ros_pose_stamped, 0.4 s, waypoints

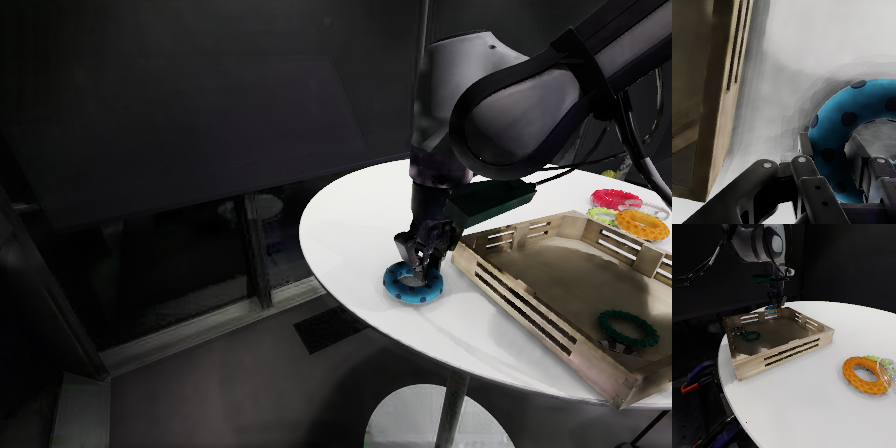R 590 211 19, 0 0 -100, 0 100 0, 29. Camera 278 557 360, 77 -42 -48, -50 -86 -4
pose: {position: {x: 0.5899, y: 0.2112, z: 0.0189}, orientation: {x: 0.001, y: 1.000, z: 0.002, w: 0.001}}
gripper: {position: 0.0293}

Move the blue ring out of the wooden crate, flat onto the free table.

pose: {position: {x: 0.5869, y: 0.2158, z: 0.0209}, orientation: {x: -0.001, y: 1.000, z: 0.001, w: 0.002}}
gripper: {position: 0.0005}
